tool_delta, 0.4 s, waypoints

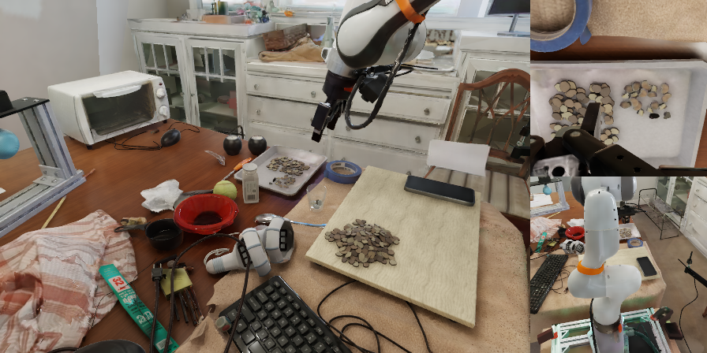R 149 321 755, -18 97 13, -55 1 -84, 89. Camera 501, 0 51 86, 100 0 0

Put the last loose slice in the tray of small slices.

R553495455500502498499
